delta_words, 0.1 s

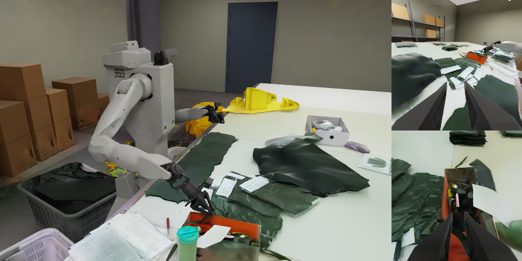R 58 709 1000, 71 65 -28, -35 -2 -94, 24. L 166 610 1837, 34 8 -94, -93 -11 -34, 35. Camera 881, 0 34 94, 100 0 0

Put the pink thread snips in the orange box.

R left 50 up 6 away 36 tipnear 3 cw 7 tipright 6 open 2 L right 0 open 1
